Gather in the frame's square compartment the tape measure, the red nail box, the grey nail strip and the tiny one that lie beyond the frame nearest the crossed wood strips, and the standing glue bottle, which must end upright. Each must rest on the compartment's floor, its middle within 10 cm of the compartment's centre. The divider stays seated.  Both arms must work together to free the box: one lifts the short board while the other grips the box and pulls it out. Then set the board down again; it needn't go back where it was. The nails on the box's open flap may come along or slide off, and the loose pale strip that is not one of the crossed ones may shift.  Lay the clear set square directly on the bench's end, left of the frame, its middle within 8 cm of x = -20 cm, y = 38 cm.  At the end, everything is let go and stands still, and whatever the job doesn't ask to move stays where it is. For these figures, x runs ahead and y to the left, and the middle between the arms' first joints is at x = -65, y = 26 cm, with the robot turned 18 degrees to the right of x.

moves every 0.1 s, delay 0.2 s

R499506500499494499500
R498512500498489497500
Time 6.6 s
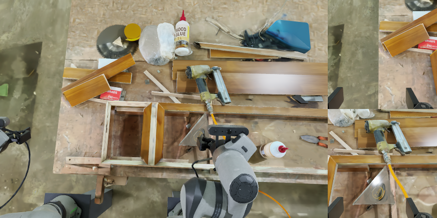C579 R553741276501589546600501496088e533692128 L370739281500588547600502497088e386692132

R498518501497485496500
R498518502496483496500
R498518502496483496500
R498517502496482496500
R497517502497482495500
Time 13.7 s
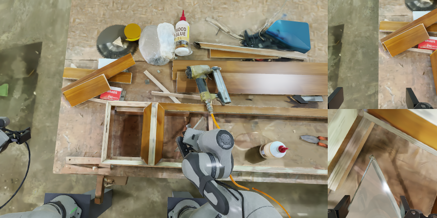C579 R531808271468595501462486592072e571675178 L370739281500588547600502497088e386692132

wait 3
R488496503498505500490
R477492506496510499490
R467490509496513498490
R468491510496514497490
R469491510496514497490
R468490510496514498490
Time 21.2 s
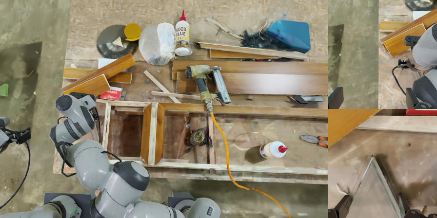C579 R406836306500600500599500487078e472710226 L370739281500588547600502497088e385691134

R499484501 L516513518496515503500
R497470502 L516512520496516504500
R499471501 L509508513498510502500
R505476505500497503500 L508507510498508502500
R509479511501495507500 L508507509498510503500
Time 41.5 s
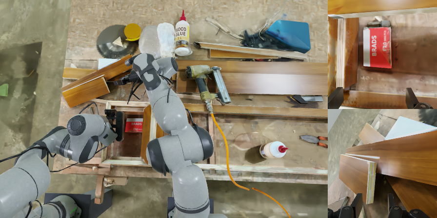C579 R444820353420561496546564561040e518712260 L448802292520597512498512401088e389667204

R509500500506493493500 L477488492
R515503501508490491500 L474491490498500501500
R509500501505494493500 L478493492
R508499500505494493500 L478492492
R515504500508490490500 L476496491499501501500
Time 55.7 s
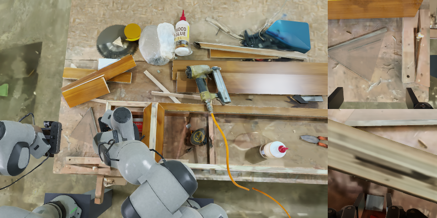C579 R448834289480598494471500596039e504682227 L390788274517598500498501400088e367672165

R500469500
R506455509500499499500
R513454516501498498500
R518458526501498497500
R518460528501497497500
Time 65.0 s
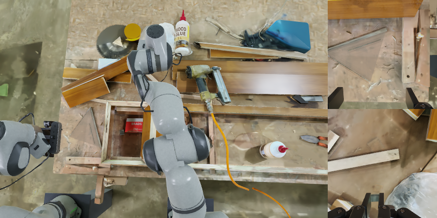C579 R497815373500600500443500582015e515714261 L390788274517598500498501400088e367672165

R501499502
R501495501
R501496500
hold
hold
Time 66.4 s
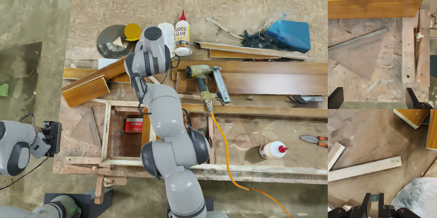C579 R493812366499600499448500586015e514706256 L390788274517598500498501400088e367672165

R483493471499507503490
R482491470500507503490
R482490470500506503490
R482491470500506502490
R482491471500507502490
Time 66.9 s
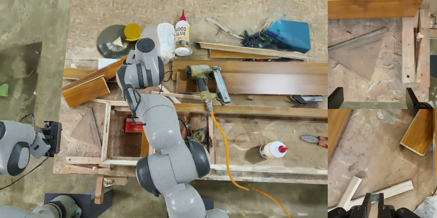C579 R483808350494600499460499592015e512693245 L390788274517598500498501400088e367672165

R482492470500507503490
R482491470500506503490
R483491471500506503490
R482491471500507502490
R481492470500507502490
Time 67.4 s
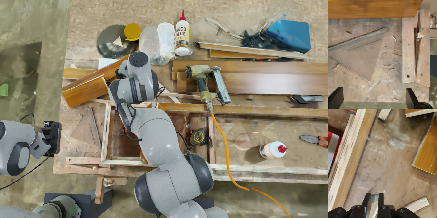C579 R474802335490600499471498596015e513683234 L390788274517598500498501400088e367672165

R482493470500507502490
R482496470499507503490
R482498471499507503490
R482500472500506503490
R481501471500506503490
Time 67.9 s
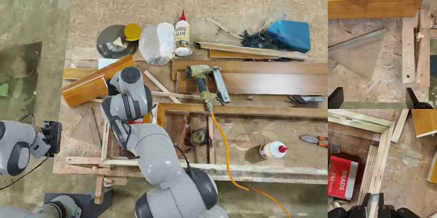C579 R465799320486599500485498599015e514677224 L390788274517598500498501400088e367672165

R482503470499506503490
R482505471499506502490
R482509473499507502490
R482513473499508503490
R486520478499506503490
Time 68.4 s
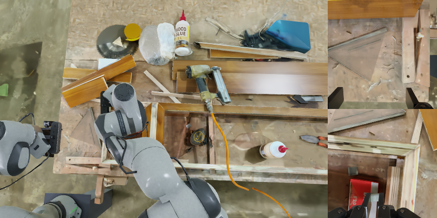C579 R455802304483598500497499600015e514674218 L390788274517598500498501400088e367672165

R489525482500503502490
R493531491
R495534497
R498534501
R498529502
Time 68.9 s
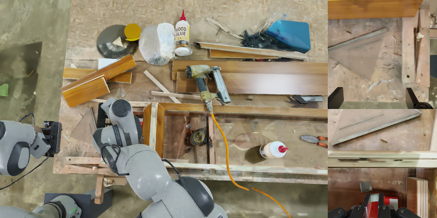C579 R451815296480598500503500600015e511676220 L390788274517598500498501400088e367672165

R498517501
R498514501e500507512
R499514501e500507512
R500517501
R499513501
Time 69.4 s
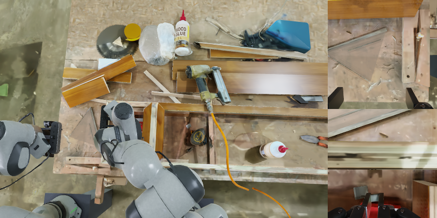C579 R451826296480598500503500600015e507680226 L390788274517598500498501400088e367672165

R496507500
R498506501
R499508501
R498509501
R498508501
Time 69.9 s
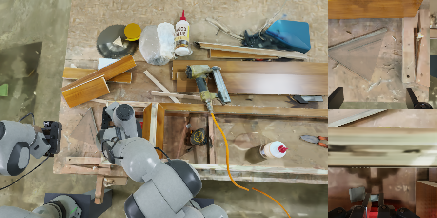C579 R451831297480598501503500600015e505683229 L390788274517598500498501400088e367672165

R498506501
R499503500
hold
hold
hold
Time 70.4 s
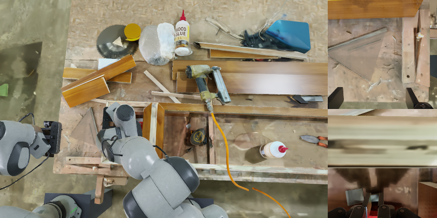C579 R451834297480598501503500600015e504684231 L390788274517598500498501400088e367672165

R499500500500500500514
R499500500500500500512
R499499500500500500512
hold
R499485500
R500470500
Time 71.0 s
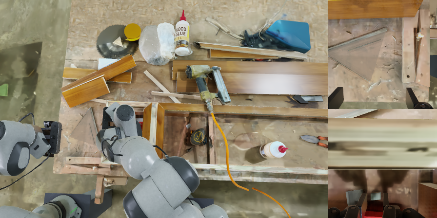C579 R450834297480598501502500600027e505683229 L390788274517598500498501400088e367672165

R508462498499501499500
R517466496499502499500
R520475496499503499500
R520476495499504499500 L510501500
R523474495499504499500 L519502500499499499500
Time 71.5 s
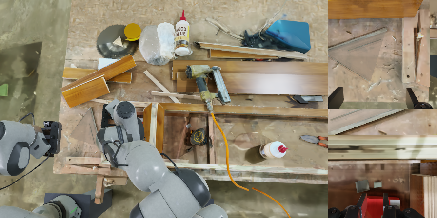C579 R455818296480598501505501600027e512676221 L390788274517598500498501400088e367671165

R524476495500503499500 L523502501
R524476495499503499500 L522503502500499500500
R524476495499504498500 L523501502501498499500
R523477496499504498500 L523502501
R525478494499504499533 L523503501
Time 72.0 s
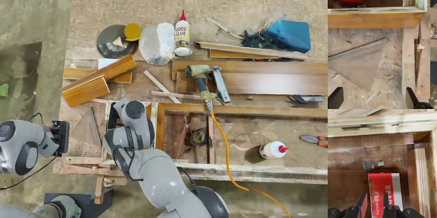C579 R466805294481598501512502599027e521670211 L401789274519598500499500400088e367670168

R526480494499504499533 L525503501500498500500
R523484496499503499529 L523502501
R525485495499504499519 L523502502500498499500
R528487494499505499509 L527502502
R523490496500503499500 L521502501
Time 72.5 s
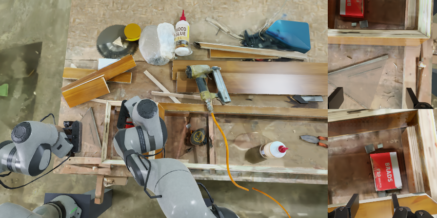C579 R478795292482598500520503598059e530667201 L413790275520598501502500400088e368669173

R522491495499503499500 L523503501500499499500
R525494494499505498500 L526502502501498498500
R538493494499506498500 L536503502501498499500
R538492492499506499500 L536504502500498499500
R533495492499506499500 L533503503500498499500
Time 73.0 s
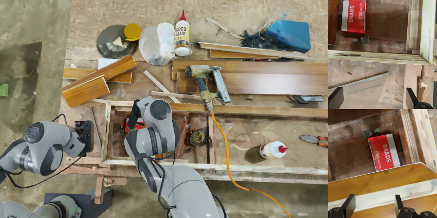C579 R493790290484599501529503596059e536666194 L427791275522597502504501400088e371667179

R533497494499506498500 L533503502500498499500
R534496493499506498500 L535503501500498499500
R534495493499505499500 L534503502500498498500
R534495493499505499500 L533503502501498498500
R534495493499505499500 L534503502501498499500
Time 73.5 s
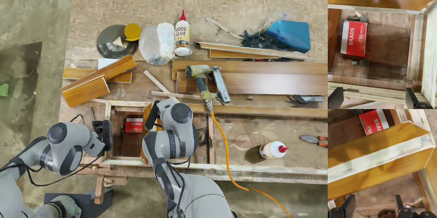C579 R511788287486599501539505592059e541666185 L445793276525597503508501400088e378666188

R534495494499506499500 L534503501500498499500
R534495493499506499500 L534503502500498499500
R535496493499506498500 L533503502500498499500
R533496493499505498500 L533503502500498499500
R533495493499505499500 L534503502500498498500
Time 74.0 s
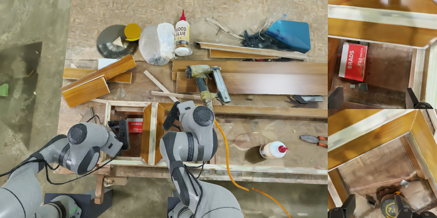C579 R529786284488599501549505587059e544667178 L462794277526596504511501401088e386666196

R534495493499506499500 L534503502501497498500
R535495493499506499500 L534504501
R533495493499505499500 L534504502500498499500
R533495494499505499500 L534503503
R534495494499505499500 L533503502501498499500
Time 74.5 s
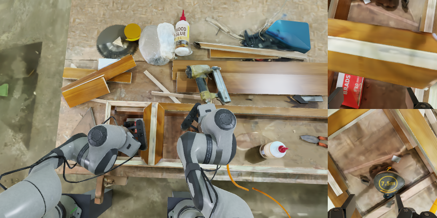C579 R546783281490600500559505581059e544667173 L480796277529596505515501401088e395667203

R534495494499505499500 L534504501
R534495493499505499500 L533505502501498499500
R534495493500505499500 L533505503500498499500
R534496493500506499500 L533505503500498498500
R534496494499506499500 L533507502
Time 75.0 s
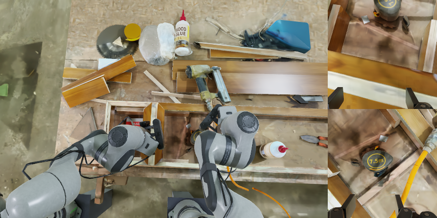C579 R564781279492600501567505574059e544668172 L497798278531595507518501402088e405671211

R533495494499505498500 L533507502500498499500
R534495495499505498500 L533507502500498499500
R534496493499506499500 L533507503501498499500
R534496493499506499500 L532508503501498499500
R534496495499505499500 L533508502501498499500
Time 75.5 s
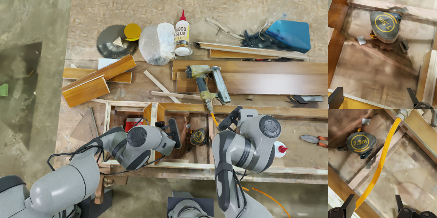C579 R582778276494600501575504566059e544667173 L514802279533594507521500402088e415677217

R534496495499505499500 L533507503500498499500
R534496494499505499500 L532507503500498499500
R534496493499505499500 L533508503500498499500
R532496494499505499500 L532508502501498499500
R535496494499506499500 L530507502
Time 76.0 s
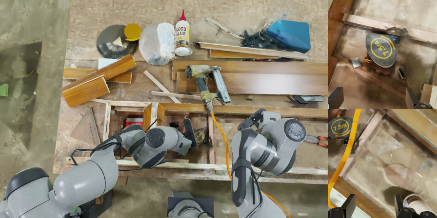C579 R599776273496600501582503558059e545667177 L531806279535593509525500403088e425684221

R534496494499506499500 L526506503500499499500
R534496494500505499500 L514502503
R534495494500505500500 L504500502
R533496495500506500500 L499498499
R531496495499506500500 L499498499
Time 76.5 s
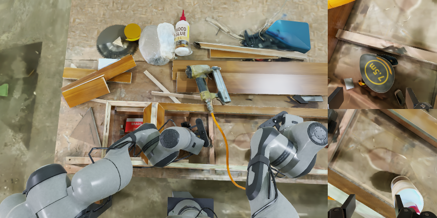C579 R617774270499600501587501548059e546666183 L542809280536593509526500404088e432690223

R527497496499504499500
R523497496499503499500
R518497497500503500500
R514498498500503500500
R512499498
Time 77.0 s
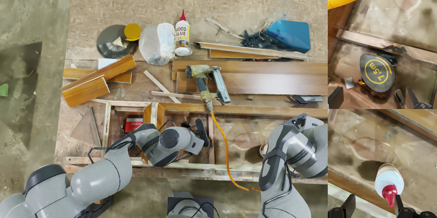C579 R631772268500600500591500541059e548667190 L541809280536593509526499404088e432690223

R509499498499501500500
R508499498
R508499498500501500500
R507500498500502500500
R508500498
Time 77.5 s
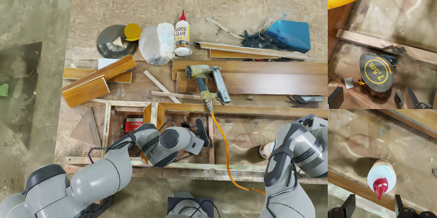C579 R636771267501600500592499539059e549667193 L542809280536593509526499404088e432690223

R507499500
R504499500
hold
hold
hold
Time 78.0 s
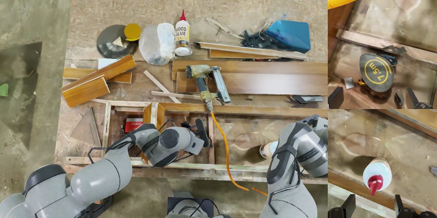C579 R638771267501600500593499537059e550667195 L542809280536593509526499404088e433691223

R499513498 L505513502500499500500
R498527497 L510526503501498500500
R499537498500501500500 L515536505501497500500
R500535499 L517534505501497500500
R500526500 L513524506
R500522499 L510520506
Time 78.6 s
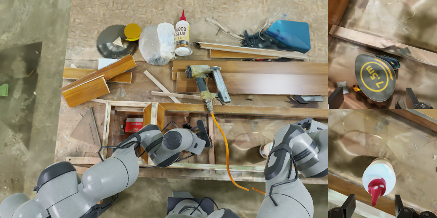C579 R637784266500600499593500537059e551668199 L546821281535593511530500405088e438697225

R500519499 L508519504
R501518500 L509518503
R501511501 L507510502
R501503501 L503502502
R500499500501500500460 L501498502500499500460
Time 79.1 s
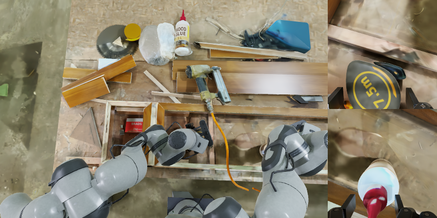C579 R637793265500600499593500537059e552669205 L549830282535593511530500405088e443705227

R499499500500500500460 L500500501500499500460
R499500499500500500460 L500501500500500500460
R500500500500500500460 L500501500500500500460
R500500500500500500465 L500501500500500500460
R500500500500500500466 L500501500500500500460
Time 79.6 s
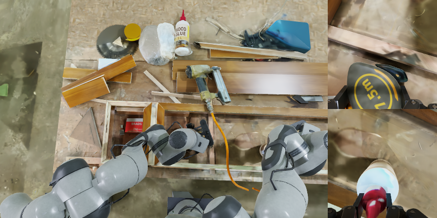C579 R637793265500600500593500537034e552669205 L550829283535593511531500405073e444705227

R500500500500500500466 L500501500500500500460
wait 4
R500492500 L500493500
R500484500 L500485500
R500471500 L500472500
R500465501 L500463500
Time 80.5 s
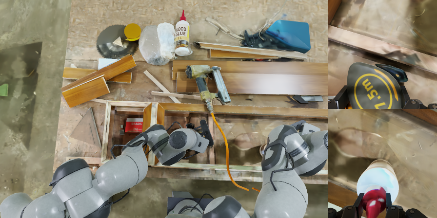C579 R637791265500600500593500537034e552669203 L550828283535593511531500405073e443704226

R500470500 L499467500
R500477500 L499475500
R500488501 L499488500
R500494501 L500494500
L500497500
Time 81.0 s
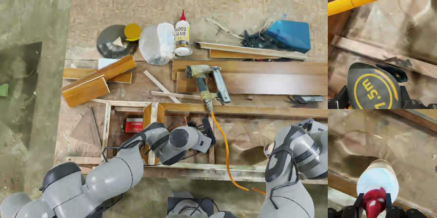C579 R637778265500600500593500537034e550667196 L550815283535593511530500405073e440698224

L501496501
R501498501 L501496501
R501498501 L501496501
L500497500
hold
hold
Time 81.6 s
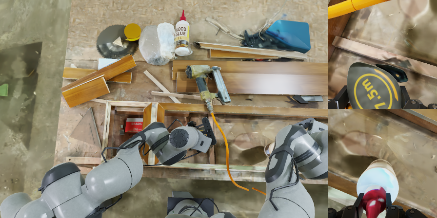C579 R637778265500600500593500537034e550667196 L550815283535593511531500405073e439697224

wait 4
L489489499
L477479499500501500490
L467469498
L465469497499502499490
L467473495
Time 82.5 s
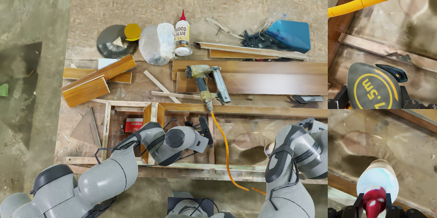C579 R637778265500600500593500537034e550667196 L542807283535593512530500405073e433690221

L467474496498502500490
L468478497
L469481497498502500490
L482492497
L481495497
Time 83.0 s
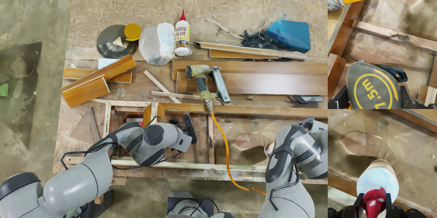C579 R637778265500600500593500537034e550667196 L524794281535593509528499404073e418678217

L477493497499502499490
L466492497
L464493497
L469499496499502499490
L470501497
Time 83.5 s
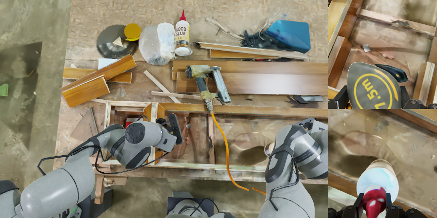C579 R637778265500600500593500537034e550667196 L510791280535593507526497403073e408672212

L468500499499502499490
L468499497
L469498496499502499490
L468499497
L467499498499502500490
